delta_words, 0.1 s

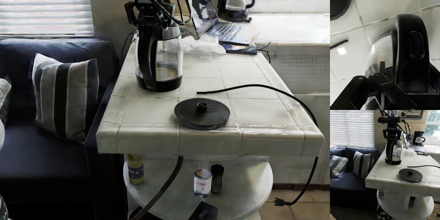R -38 257 890, 5 99 10, -95 2 30, 60. Camera 753, 0 49 87, 100 0 0

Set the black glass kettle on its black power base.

R left 2 down 5 away 5 tipaway 1 cw 1 tipleft 1 open 1
